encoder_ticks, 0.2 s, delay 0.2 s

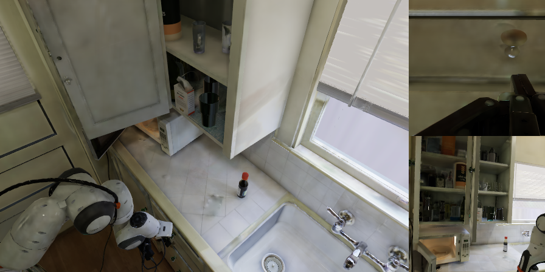R joints -22 48 7 -133 15 200 -15, 503 -156 -156, 29 -9 -95, 31 95 1, 0. Camera 107 -622 1098, 63 39 -68, 53 -85 0
1802,2594,2130,533,2219,4323,1874,0

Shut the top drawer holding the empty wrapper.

1817,2446,2122,425,2236,4275,1880,40
